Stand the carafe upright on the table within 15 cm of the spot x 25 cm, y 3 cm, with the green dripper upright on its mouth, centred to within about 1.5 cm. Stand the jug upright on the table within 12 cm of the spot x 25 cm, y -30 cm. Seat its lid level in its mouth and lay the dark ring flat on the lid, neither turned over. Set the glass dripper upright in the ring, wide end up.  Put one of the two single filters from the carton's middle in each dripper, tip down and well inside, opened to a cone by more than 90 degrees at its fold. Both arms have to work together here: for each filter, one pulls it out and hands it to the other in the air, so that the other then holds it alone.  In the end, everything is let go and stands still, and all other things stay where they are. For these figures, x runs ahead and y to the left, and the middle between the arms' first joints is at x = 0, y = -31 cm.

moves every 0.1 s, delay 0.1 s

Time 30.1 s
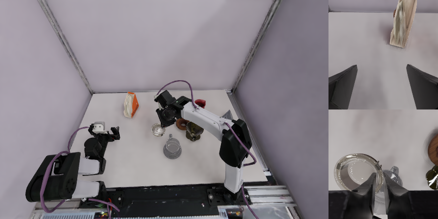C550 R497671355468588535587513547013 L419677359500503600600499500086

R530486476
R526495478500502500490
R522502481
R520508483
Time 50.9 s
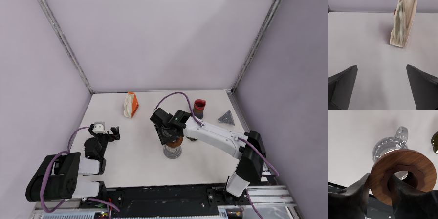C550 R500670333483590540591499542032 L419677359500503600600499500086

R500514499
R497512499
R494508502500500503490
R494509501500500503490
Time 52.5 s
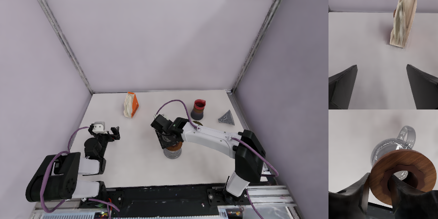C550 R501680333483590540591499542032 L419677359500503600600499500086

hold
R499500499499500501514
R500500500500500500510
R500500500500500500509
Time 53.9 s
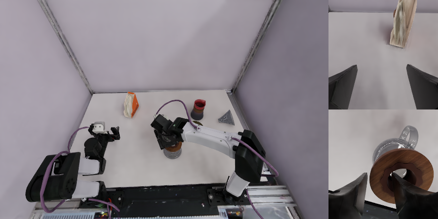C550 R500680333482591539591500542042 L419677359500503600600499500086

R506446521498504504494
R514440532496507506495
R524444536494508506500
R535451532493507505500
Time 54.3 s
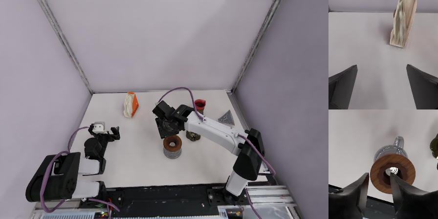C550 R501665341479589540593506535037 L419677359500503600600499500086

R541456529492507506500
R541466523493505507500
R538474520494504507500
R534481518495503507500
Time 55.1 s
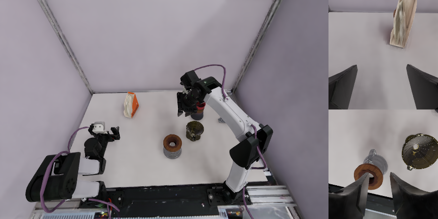C550 R522650360475589537597521515037 L419677359500503600600499500086

R522490521501502507500
R521491520502502508500
R520492520503501509500
R526492525504502510500
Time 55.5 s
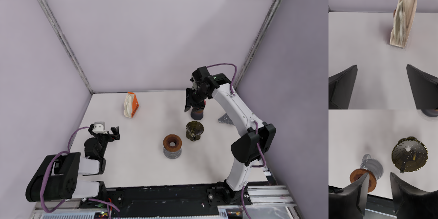C550 R531650367473589537596527507037 L419677359500503600600499500086

R522494522504502508500
R523496520505501507500
R523497518505500508500
R530498519506501509500
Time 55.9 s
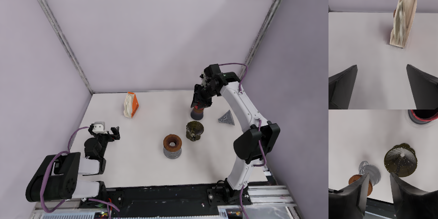C550 R540649373469586541594533501037 L419677359500503600600499500086

R525497515505501507500
R526496514506501507500
R525494513507500507500
R531495514508501508500
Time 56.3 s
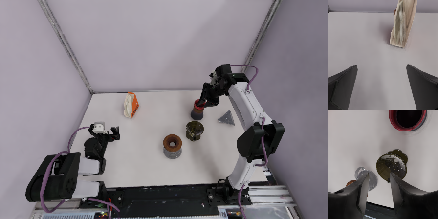C550 R550650378467584544592539495037 L419677359500503600600499500086

R527494511507501506500
R528493509509501506500
R527492507510500506500
R533493505511500507500
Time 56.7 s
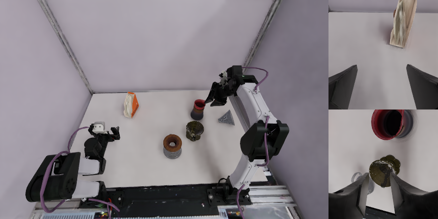C550 R561653382466581548589544490037 L419677359500503600600499500086

R527487504511500505500
R528485504513500504500
R526485504514500504500
R532488503514500505500
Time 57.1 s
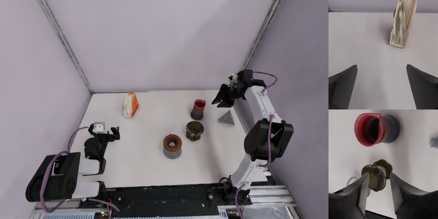C550 R572656384465578552586548486037 L419677359500503600600499500086

R526487503513500503500
R528489504513500503500
R526492504513499502500
R531496504514500503500
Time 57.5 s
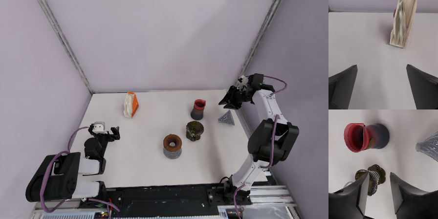C550 R583658385465574558583552483037 L419677359500503600600499500086

R525493503513500502500
R526496503513500502500
R525498505514499501500
R530502504514499502500
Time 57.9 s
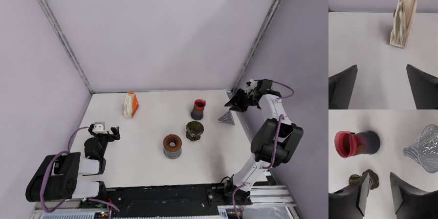C550 R593662385466570563581556481037 L419677359500503600600499500086

R524499504512499501500
R524501502512499500500
R519505500511498500500
R517510497510497501500
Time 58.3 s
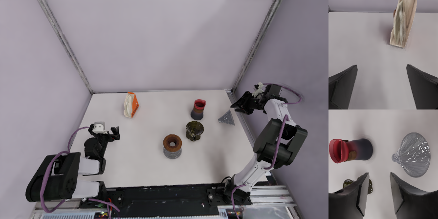C550 R603665385468565570579559482037 L419677359500503600600499500086

R519508497510498500500
R516502500510498499500
R510501501509497499500
R506500501508496499500
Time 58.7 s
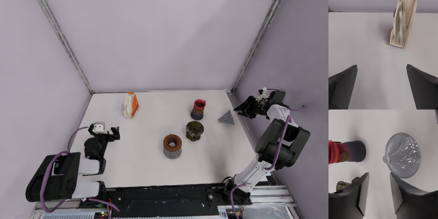C550 R609670383470561573578560482037 L419677359500503600600499500086

R506500500507497500500
R506500499506497500500
R506501499506497500500
R505501499506497500500
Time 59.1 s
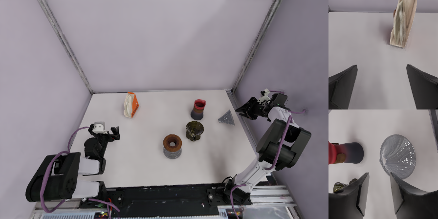C550 R611671382470559575578561483037 L419677359500503600600499500086

R504502498506497500500
R502500499505497500500
R500498501505496500500
R499496502505496499500
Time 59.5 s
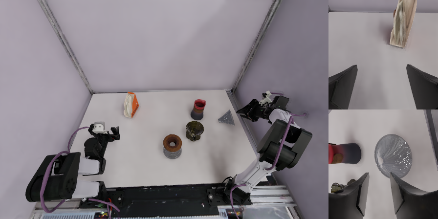C550 R613673381471558576577561482037 L419677359500503600600499500086

R498496502504496499500
R498496502504496500500
R497496501504496500500
R498497501503496500500
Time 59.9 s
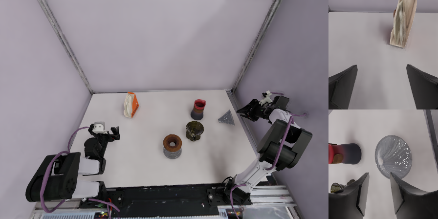C550 R613672381470557577578561484037 L419677359500503600600499500086

R499498501502498500500
hold
hold
hold
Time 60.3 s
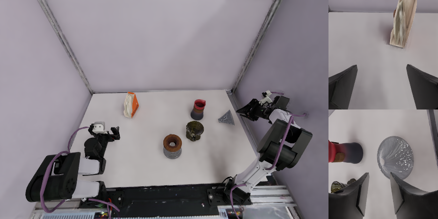C550 R613672382468555577578562488037 L419677359500503600600499500086

hold
hold
R497505508
R494511517500499501500
R489519525
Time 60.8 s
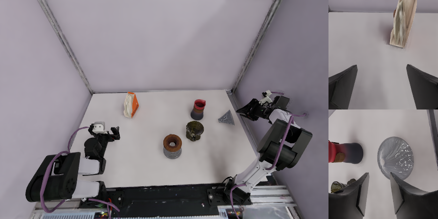C550 R613672382468555577578562488037 L419677359500503600600499500086

R485522529
R486515526500500501500
R489511521
R493510516501503499500
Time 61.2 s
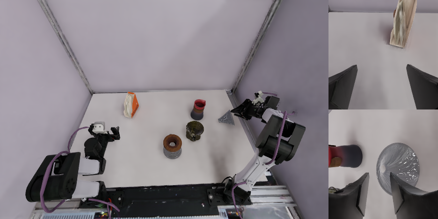C550 R608679389464555576577564491037 L419677359500503600600499500086

R494511513500504499500
R493511510499503499500
R494511508499503500500
R495510507499503499500
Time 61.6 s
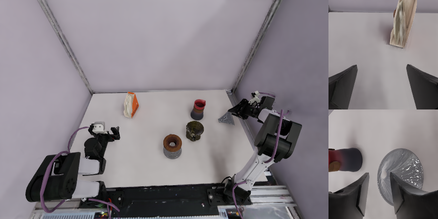C550 R606681392464553577577564492037 L419677359500503600600499500086

R495510506499503499500
R494510506498503499500
R494510506498503499500
R496509505498503500500
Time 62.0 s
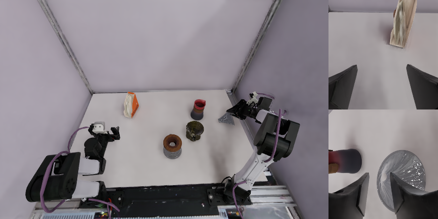C550 R604684393464553577577563492037 L419677359500503600600499500086

R498507504498503500500
R499505503498503500500
R499504502498503499500
R499503502498503499500
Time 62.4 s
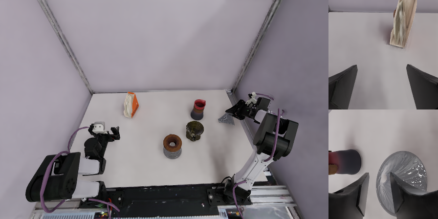C550 R604685393464553577577564491037 L419677359500503600600499500086

R499503502498502499500
R498502501
hold
hold
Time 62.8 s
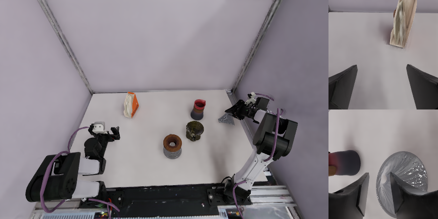C550 R603685394466554577577563490037 L419677359500503600600499500086

hold
hold
R500500500500500500463
R500500500500500500463
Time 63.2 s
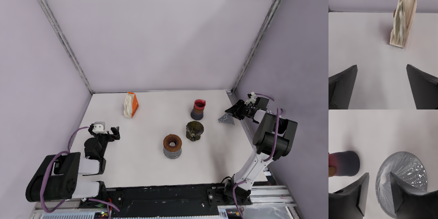C550 R603686394467555577577563489031 L419677359500503600600499500086

R500500500500500500476
R499501498499500501494
R498501499500500501494
R498501499500500501494
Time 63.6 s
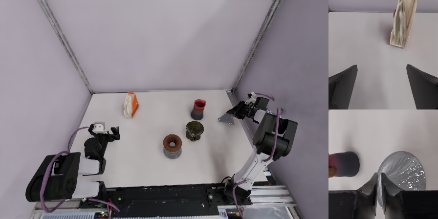C550 R604685394467555577578562489006 L419677359500503600600499500086

R498501499
R498501499
R498501498
R498501498
R499501498
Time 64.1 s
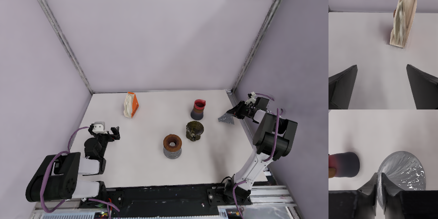C550 R604685394468554578577562489006 L419677359500503600600499500086

R499501498
R499501498
R499501498
R499501498
R499501498
R499501498
R499501498
R499501498
R497490497
R496478496
R489462492500498500494
R483446490502497498494
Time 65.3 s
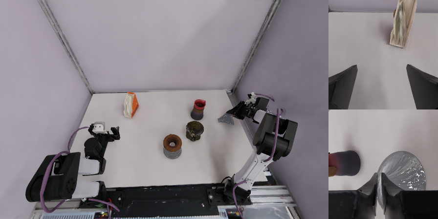C550 R603685392466556576576563487006 L419677359500503600600499500086

R476439490508494493494
R472436491514490488494
R473442491517489486494
R472454488517487485494
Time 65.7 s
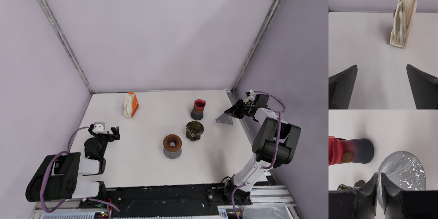C550 R594675386462557573577563491006 L419677359500503600600499500086

R472462487516487485494
R474465489516487485494
R472463489518486484494
R471461489520485483494
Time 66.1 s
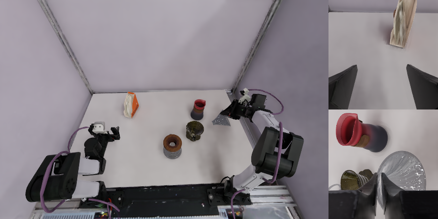C550 R583669379458556571582557504006 L419677359500503600600499500086

R474463491519486484494
R473464490519486484494
R473465490520486484494
R475469491519488485494
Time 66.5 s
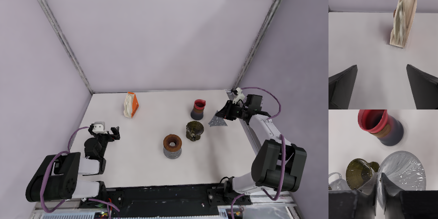C550 R572664372452553570585547522006 L419677359500503600600499500086

R473468490519487485494
R473467491520487484494
R476470493519489485494
R474470491519488485494
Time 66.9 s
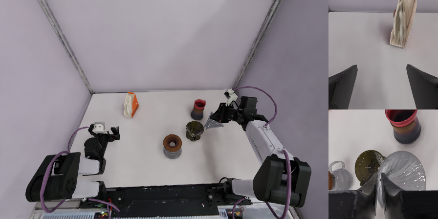C550 R561660365447552567585537538006 L419677359500503600600499500086

R474470490519488485494
R477471493518490486494
R475471491519489486494
R474470491520489486494
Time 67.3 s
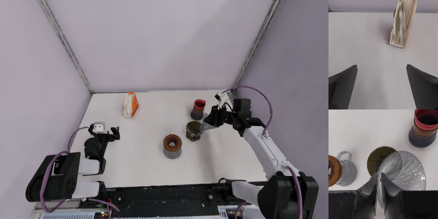C550 R551656357442551564581525553006 L419677359500503600600499500086

R476472493519490487494
R474470493520490487494
R474470493520490487494
R476471495519491488494
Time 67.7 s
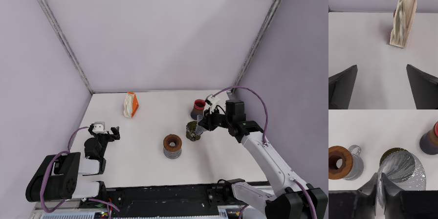C550 R540653350438552559574512566006 L419677359500503600600499500086

R474471494520490489494
R473470495522491489494
R475468498522492491494
R472469497522491491494
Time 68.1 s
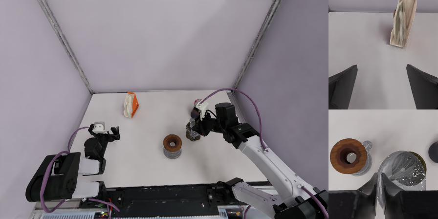C550 R530653342436555553564500577006 L419677359500503600600499500086

R472471498522491491494
R474472501522493492494
R470472499522491493494
R469474501523492494494
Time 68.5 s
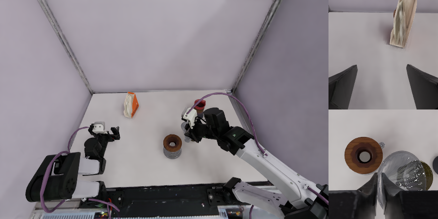C550 R521654334434558548550487585006 L419677359500503600600499500086

R471474503522493495494
R469478503521493496494
R471481507520495498494
R472481509520495499494
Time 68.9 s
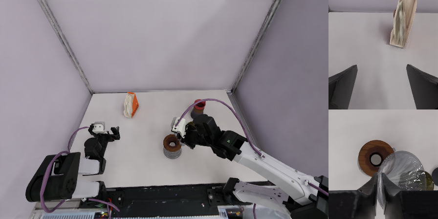C550 R513655327433561544536475590006 L419677359500503600600499500086

R473480510519496501494
R478478514517498503494
R479479514515499503494
R481479514513499504494
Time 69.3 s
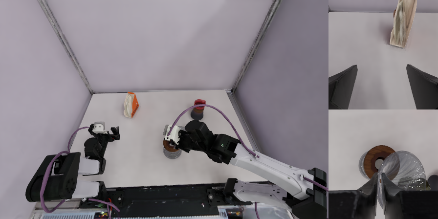C550 R508657324433561543528467590006 L419677359500503600600499500086

R481480513513499504494
R482480512512499504494
R482481511511499504494
R482481510511499505494
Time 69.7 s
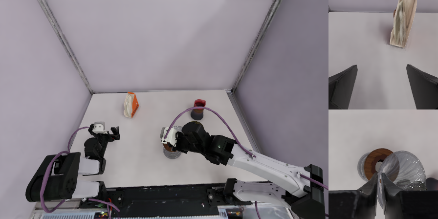C550 R505658323434561544524462589006 L419677359500503600600499500086

R482482510510499505494
R484481511509500505494
R486481512509501506494
R488480513508502506494
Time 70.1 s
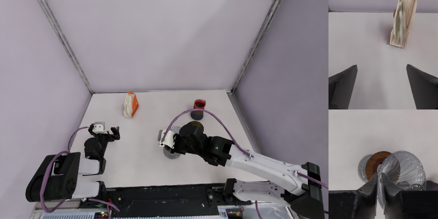C550 R503658322433561543521460589006 L419677359500503600600499500086

R489480513508502506494
R489480513508502506494
R489480512508501507494
R489480512507501507494
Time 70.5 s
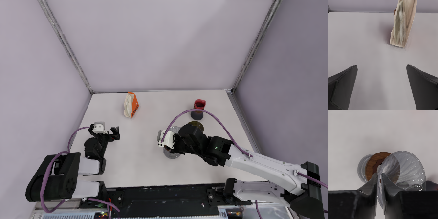C550 R503658323434561544521459589006 L419677359500503600600499500086

R491480510506501507494
R493481509506501506494
R495483507505501505494
R496486505504501504494
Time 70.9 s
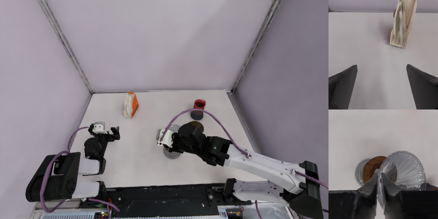C550 R501656324432557546523457587006 L419677359500503600600499500086

R498489503502500503494
R499492501
R499494500
R499496498
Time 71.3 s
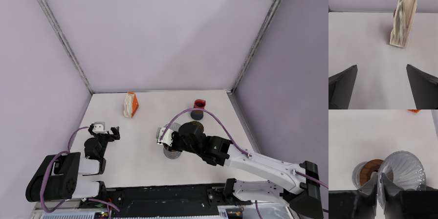C550 R500654325431554548525455586006 L419677359500503600600499500086

R500498498
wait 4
R499507498500500499494
R498513498501500499494
R498520498
R499527499
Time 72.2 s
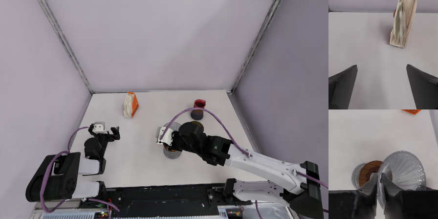C550 R499653325430553548525455586006 L419677359500503600600499500086

R501528499
R502526500
R501522500
R501522500
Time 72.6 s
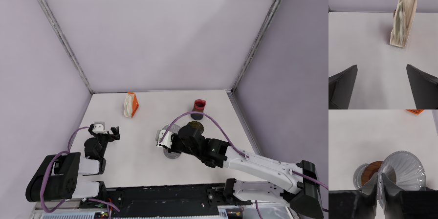C550 R499657325430553548524455586006 L419677359500503600600499500086

R502523500
R503523500
R503523500
R503525500
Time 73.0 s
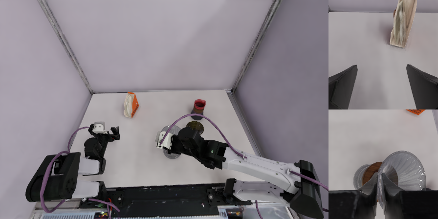C550 R499660325429552548525455586006 L419677359500503600600499500086

R503522500
R503519500
R503517500
R503517500499501497494
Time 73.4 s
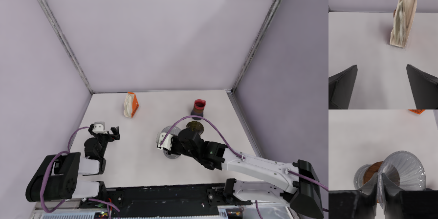C550 R499661325429552548525455586006 L419677359500503600600499500086

R503518499499501497494
R503518499499501497494
R503516499499501497494
R501510500
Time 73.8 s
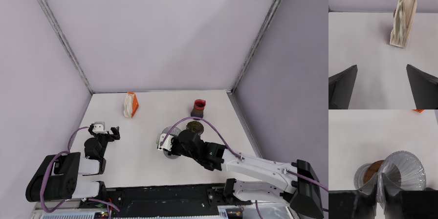C550 R499664325430552548525454586006 L419677359500503600600499500086

R500504501
R500502500
hold
hold
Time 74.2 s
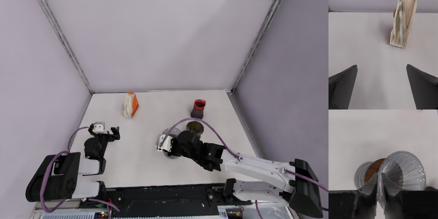C550 R499665325431553549525454585006 L419677359500503600600499500086

R500501499499500500520
R500501500499500500520
R500501499499500500518
R502504499
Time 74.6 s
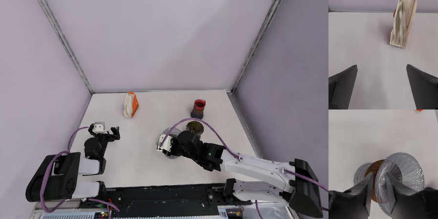C550 R499664325430552549525454585024 L419677359500503600600499500086

R502505498
R502505498
R502504498
R502505498
R502504498
R502504499
